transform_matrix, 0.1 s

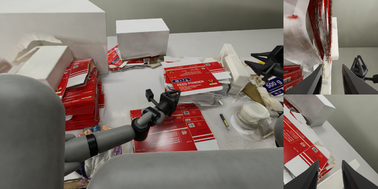R 543 -415 225, 87 47 -14, 44 -64 62, 34. L 477 -121 91, 71 -71 0, 0 0 100, 29. Base. Camera 59 61 543, 68 -4 -73, -4 -100 1
right matrix: -0.207 0.443 0.872 0.543 0.605 -0.643 0.470 -0.415 0.769 0.625 -0.135 0.225; gripper: 0.034
left matrix: 0.706 -0.002 0.708 0.477 0.708 -0.003 -0.706 -0.121 0.004 1.000 -0.001 0.091; gripper: 0.029
base: 0.000 0.000 0.000

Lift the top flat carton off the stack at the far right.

right matrix: -0.206 0.445 0.871 0.543 0.605 -0.642 0.471 -0.415 0.769 0.624 -0.137 0.225
left matrix: 0.712 0.010 0.703 0.475 0.703 0.007 -0.712 -0.130 -0.012 1.000 -0.002 0.086
base: 0.000 0.000 -0.001
